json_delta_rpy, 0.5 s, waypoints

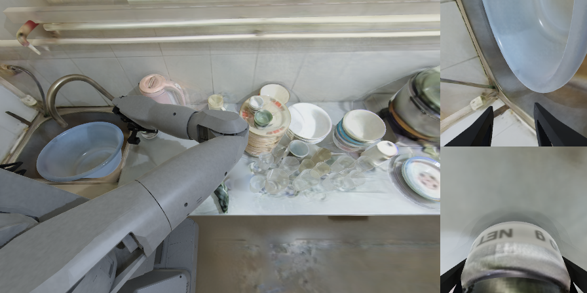R 529 -62 27, 17 -4 -98, 16 99 -1, 79. L 312 416 71, 85 -7 -53, -49 27 -83, 38. Camera 39 -435 733, 49 2 -87, 1 -100 -2

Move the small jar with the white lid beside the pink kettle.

{"right": {"position": {"x": -24.2, "y": -39.8, "z": 27.5}, "rotation": {"roll": 0.1, "pitch": 0.0, "yaw": 0.1}, "grip": 0.80}, "left": {"position": {"x": 0.1, "y": -0.2, "z": 0.1}, "rotation": {"roll": 0.0, "pitch": 0.0, "yaw": -0.1}}}
